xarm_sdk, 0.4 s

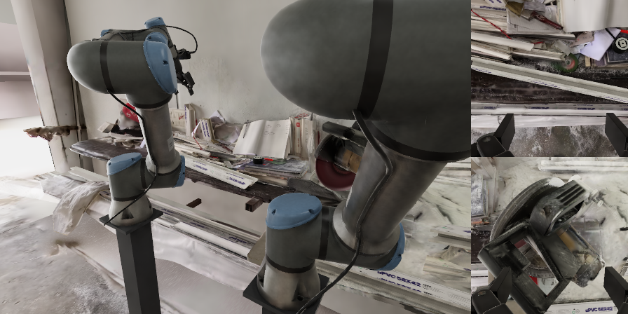R 377 -374 431, 49 0 -87, -2 -100 -2, 88. L 382 373 431, 47 2 -88, 2 -100 -1, 88. Camera -496 -484 501, 80 53 -29, 55 -84 0
right.set_servo_cartesian([376.7, -374.4, 431.2, -178.9, -29.3, -1.9])
right.set_gripper_position(850)
left.set_servo_cartesian([381.5, 373.2, 430.8, -179.6, -28.3, 1.2])
left.set_gripper_position(850)

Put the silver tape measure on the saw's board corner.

left.set_servo_cartesian([433.8, 368.8, 408.6, -185.8, -22.5, 12.4])
